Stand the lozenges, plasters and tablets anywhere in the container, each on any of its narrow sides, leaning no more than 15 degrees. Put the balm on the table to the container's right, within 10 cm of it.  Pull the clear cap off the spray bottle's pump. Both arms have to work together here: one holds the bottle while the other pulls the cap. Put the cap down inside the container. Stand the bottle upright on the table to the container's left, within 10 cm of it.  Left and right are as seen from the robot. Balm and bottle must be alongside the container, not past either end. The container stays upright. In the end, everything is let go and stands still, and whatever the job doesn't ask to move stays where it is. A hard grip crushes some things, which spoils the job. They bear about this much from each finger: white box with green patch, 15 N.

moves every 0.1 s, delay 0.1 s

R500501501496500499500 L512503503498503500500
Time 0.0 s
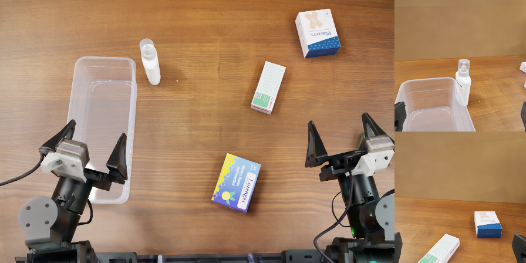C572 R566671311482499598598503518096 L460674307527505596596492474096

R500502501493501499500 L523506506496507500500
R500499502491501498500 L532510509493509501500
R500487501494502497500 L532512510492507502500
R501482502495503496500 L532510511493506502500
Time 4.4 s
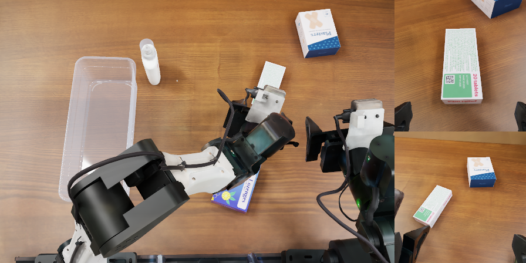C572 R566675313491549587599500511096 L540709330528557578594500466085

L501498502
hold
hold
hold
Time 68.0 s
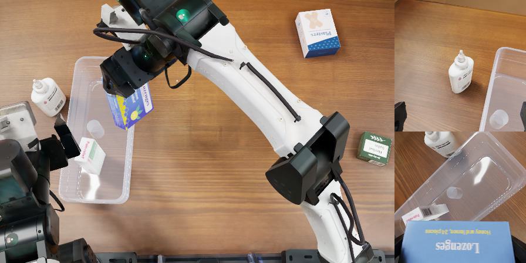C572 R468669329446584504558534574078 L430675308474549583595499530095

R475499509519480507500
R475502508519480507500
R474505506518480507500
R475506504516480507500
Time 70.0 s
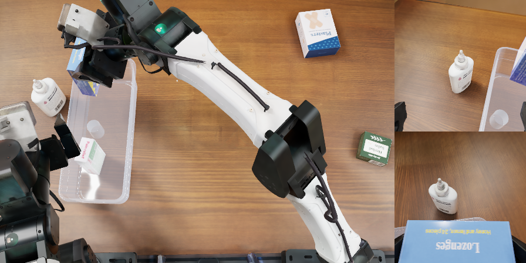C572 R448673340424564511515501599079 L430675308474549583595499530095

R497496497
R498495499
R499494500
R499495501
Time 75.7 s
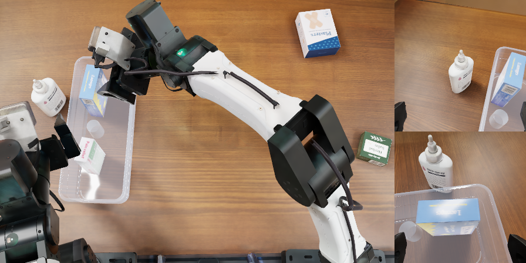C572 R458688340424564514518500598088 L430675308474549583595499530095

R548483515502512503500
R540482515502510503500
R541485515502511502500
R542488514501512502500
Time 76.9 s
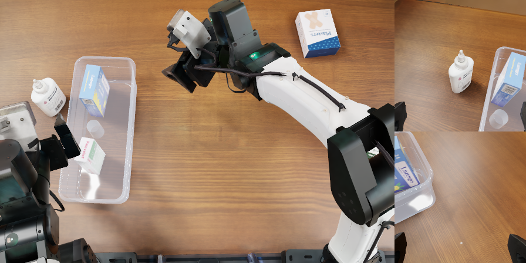C572 R494690352434565538551501586091 L430675308474549583595499530095

R549492515500518501500
R541490514501515501500
R540490513501515501500
R542490513501515501500
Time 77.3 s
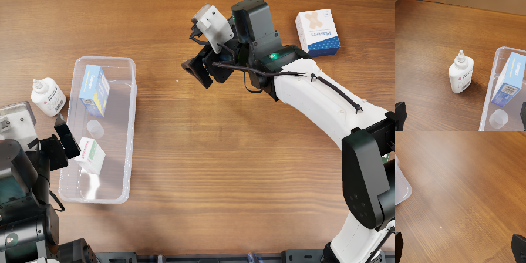C572 R505691356441566546563502578094 L430675308474549583595499530095

R549491514501517501500
R541490512501515501500
R541490511501514501500
R543491511501515501500
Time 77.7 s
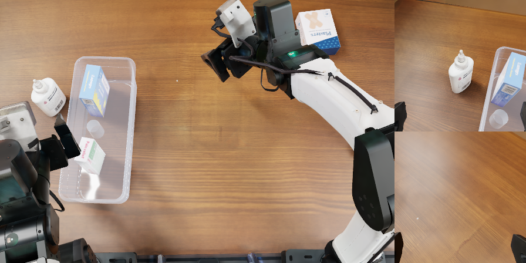C572 R516691359448567553572502569094 L430675308474549583595499530095

R550492512501516500500
R542492509501514500500
R540487510502513501500
R541484512503513501500
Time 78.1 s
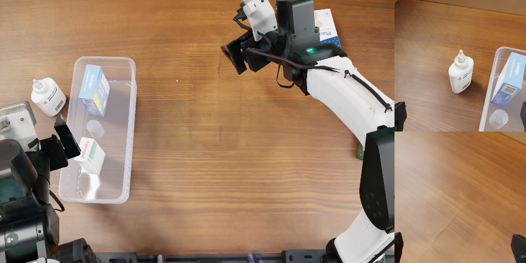C572 R527691364456568558581502559094 L430675308474549583595499530095

R547480515504515501500
R539480513504512501500
R539486512502512500500
R542490512500512500500
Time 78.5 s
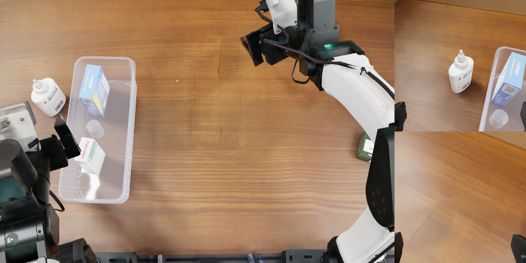C572 R538691367463569563587502549094 L430675308474549583595499530095

R547494515500514500500
R540493515501512500500
R540496514501511499500
R543499514500511499500
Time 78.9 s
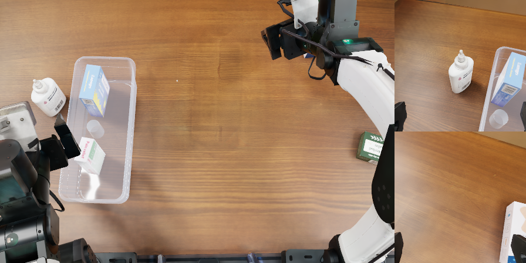C572 R550691370471570565592501539094 L430675308474549583595499530095

R550501515499512499500
R542500513500510499500
R540502512500510499500
R540505512499510499500
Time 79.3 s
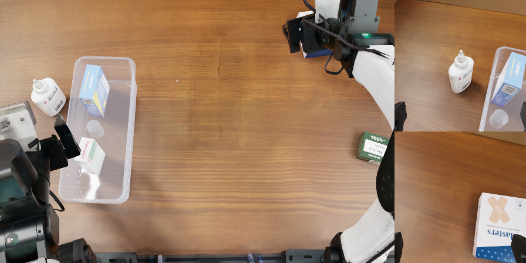C572 R562692374478571567595501530094 L430675308474549583595499530095

R544507512499511499500
R542507511499511499500
R528511509499508499500
R516512508500505500500
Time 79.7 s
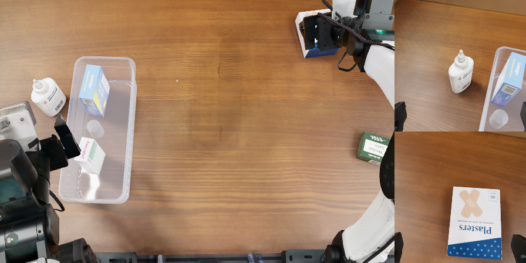C572 R573696376485573566598500521094 L430675308474549583595499530095

R510512507500503500500
R509510507501503500500
R509509506501503500500
R509508505501503500500
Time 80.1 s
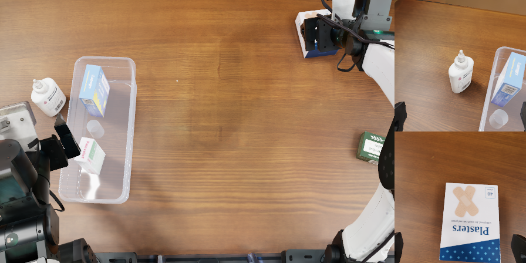C572 R574700377486574565598500520094 L430675308474549583595499530095

R508509504
R508509503
R507511502
R507509501
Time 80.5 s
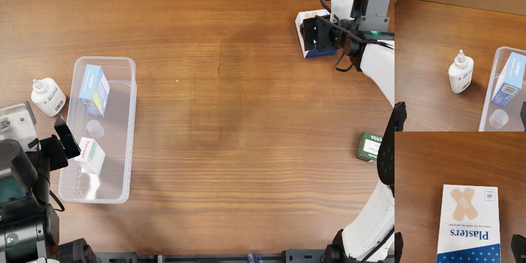C572 R574702379487574566598500520094 L430675308474549583595499530095

R507508499499503501500
R507507498498502501500
R507506499
R507506499
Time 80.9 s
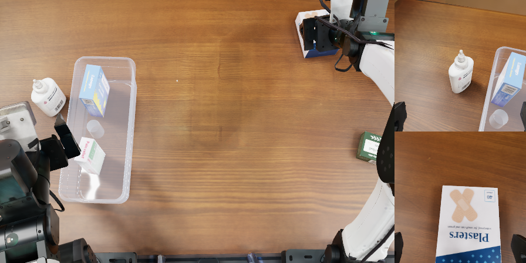C572 R574703379487574566598500519094 L430675308474549583595499530095

R507504499
R507503499
R505501500
R502501500
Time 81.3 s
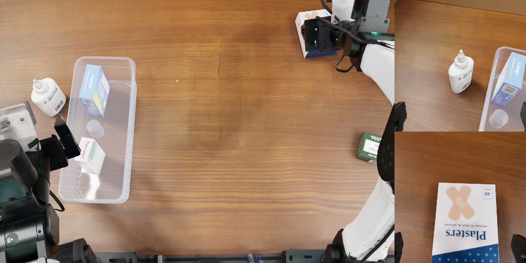C572 R576704379488574566598500518094 L430675308474549583595499530095

hold
hold
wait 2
R502510504500501500500
R503520508
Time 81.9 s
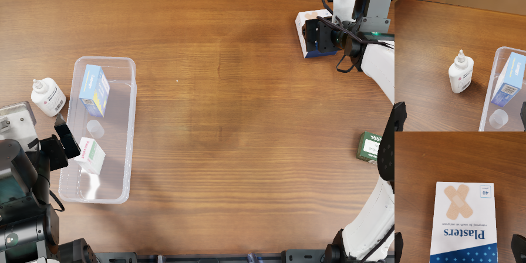C572 R576705379488575565598501518094 L430675308474549583595499530095

R503528512
R503529514501501499500
R502522515
R501515516
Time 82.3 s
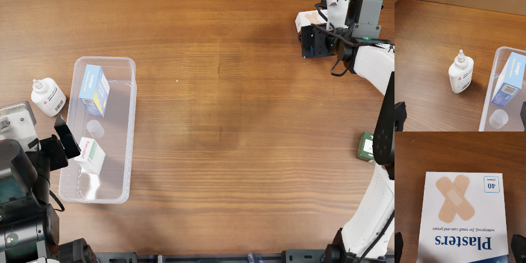C572 R576717381488576564599501517094 L430675308474549583595499530095

R500508515503501499500
R500504515503501499500
R499499512503500500500
R498496510504500500500
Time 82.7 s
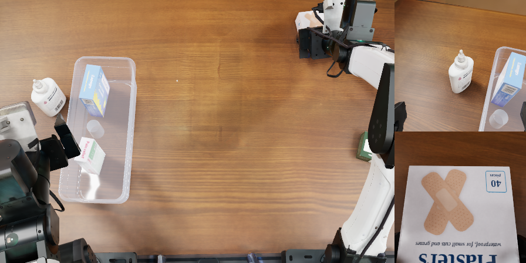C572 R577722383489576563599501516094 L430675308474549583595499530095

R498493508504500499495
R498493507503500499495
R498494505502499499491
R498494506502499499491
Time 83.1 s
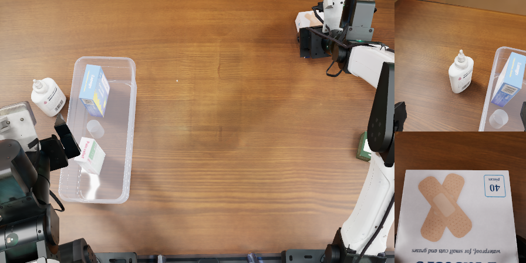C572 R577722384489576564599501516088 L430675308474549583595499530095

R498494505502499500491
R498495504502500500491
R499498502501500500491
R499498502501500500491
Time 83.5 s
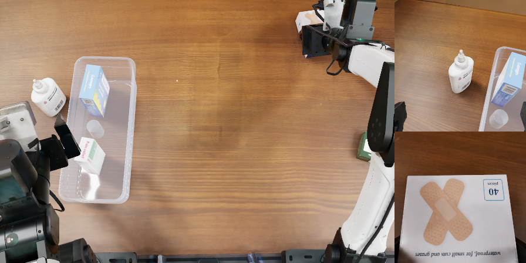C572 R577721385489575566599501516079 L430675308474549583595499530095

R500499501501500500495
R500499501501500500495
R501476507504500499495
R501454513508500499506
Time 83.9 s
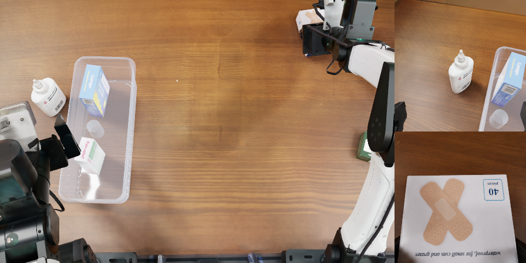C572 R577720386489574566599500516079 L430675308474549583595499530095

R494455504506505500500
R486461491503509500500
R474467482501513501500
R465477475500516501500
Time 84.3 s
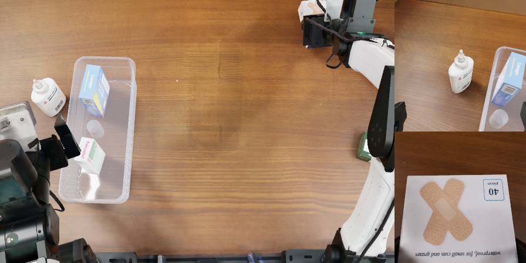C572 R574711387494572569600499510079 L430675308474549583595499530095

R466485473499517502500
R469488472499519502500
R472487472500520501500
R472486471501521501500
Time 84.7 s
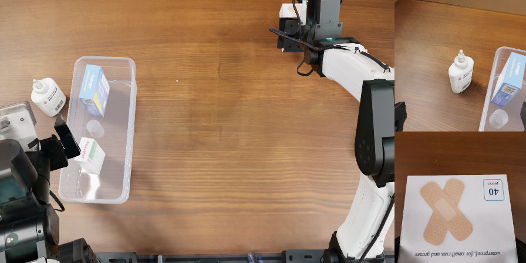C572 R561710381501573568600501498079 L430675308474549583595499530095

R470482474502521502500
R471479477504522503500
R472475482506522503500
R483474490507518502500
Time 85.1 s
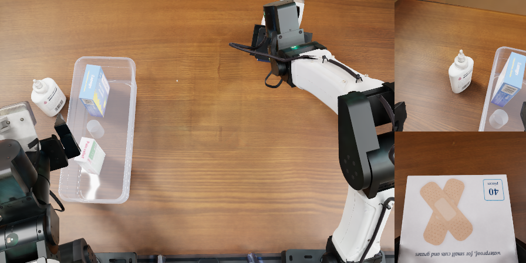C572 R547710372513576564598500480079 L430675308474549583595499530095

R484477491507517502500
R482486487505518501500
R475495480502518501500
R478498485503515501500
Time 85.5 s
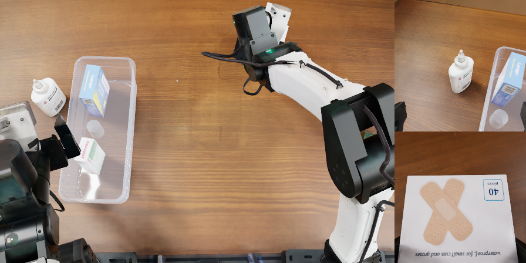C572 R541708368520575563595501468079 L430675308474549583595499530095

R479504484503517501500
R479507480502519500500
R475506479503519501500
R482501488505515501500
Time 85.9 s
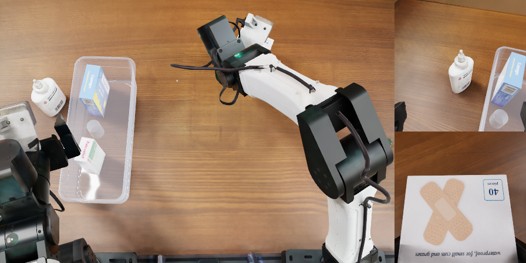C572 R531710361528576559590500456079 L430675308474549583595499530095

R493505491505514501500
R501510492503513499500
R503514490501512497500
R500512490501509497500
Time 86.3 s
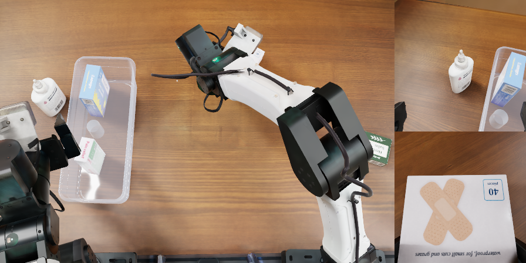C572 R527714357535576555583502444079 L430675308474549583595499530095

R500509494502505498500
R502506497502503498500
R504507497501502497500
R505509496500502496500
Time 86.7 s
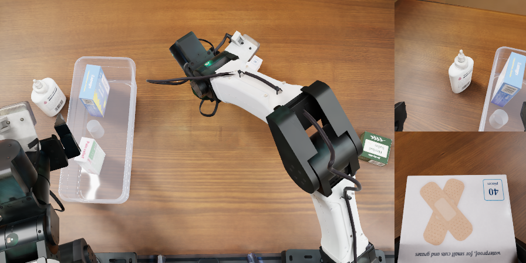C572 R526717356537576554581503441079 L430675308474549583595499530095

R505510496500501496500
R505509496501501496500
R505508496501501496500
R506507494500501496500
